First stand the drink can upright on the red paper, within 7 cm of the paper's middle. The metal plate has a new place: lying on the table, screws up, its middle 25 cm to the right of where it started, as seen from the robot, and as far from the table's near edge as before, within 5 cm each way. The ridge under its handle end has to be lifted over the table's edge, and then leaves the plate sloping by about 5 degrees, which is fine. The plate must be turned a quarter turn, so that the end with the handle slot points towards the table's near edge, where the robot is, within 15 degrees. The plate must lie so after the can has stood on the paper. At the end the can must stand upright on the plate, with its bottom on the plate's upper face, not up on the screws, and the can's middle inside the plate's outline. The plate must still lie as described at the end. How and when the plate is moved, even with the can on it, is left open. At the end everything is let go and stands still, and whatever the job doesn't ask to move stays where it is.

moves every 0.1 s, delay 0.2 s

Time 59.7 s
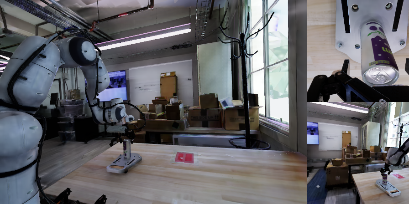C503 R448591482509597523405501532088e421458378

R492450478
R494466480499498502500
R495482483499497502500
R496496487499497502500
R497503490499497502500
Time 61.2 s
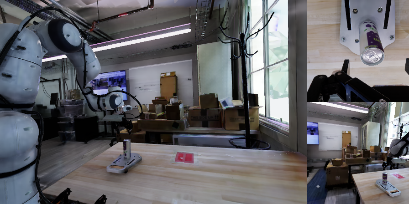C503 R445574477507597522405500531088e414450366

hold
hold
hold
hold
hold
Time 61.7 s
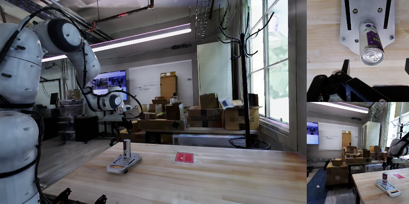C503 R445573477507597522405500531088e414450366

hold
hold
hold
hold
hold
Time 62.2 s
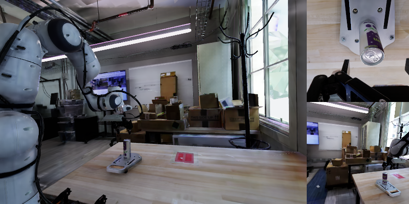C503 R445573477507597522405500531088e414450366

hold
hold
hold
hold
hold
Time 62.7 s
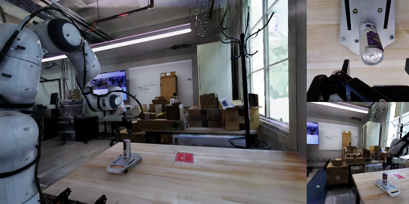C503 R445573477507597522405500531088e414450366

done
